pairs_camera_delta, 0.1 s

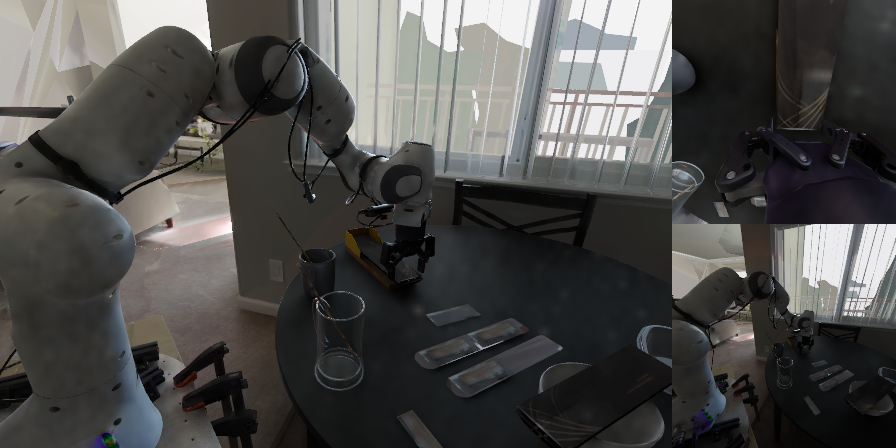R 182 135 1013, -2 93 38, 90 -15 41, 89. Camera 562, 1 -92 -39

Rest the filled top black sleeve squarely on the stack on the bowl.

position x=+0 y=+4 z=+7 rotation rx=+1.3 ry=+0.4 rz=-0.6 grip=-1
